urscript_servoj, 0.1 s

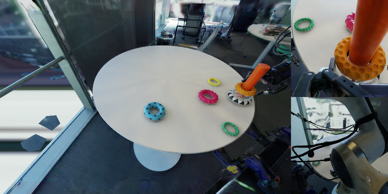R joints -25 24 -20 -131 59 105 23, 408 -155 69, 28 77 -57, 94 -34 0, 88. Camera 279 494 462, 60 -34 -72, -50 -87 0
servoj([-0.4289, 0.4137, -0.3558, -2.2869, 1.0327, 1.8306, 0.4086])
rq_move(1)

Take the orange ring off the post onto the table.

rq_move(86)
